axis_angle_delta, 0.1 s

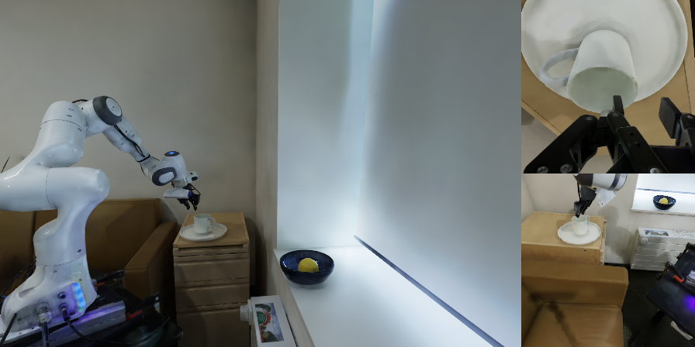R 661 293 355, 42 16 -89, -36 93 0, 42. Camera -199 -850 737, 78 61 -14, 61 -79 0

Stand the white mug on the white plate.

done
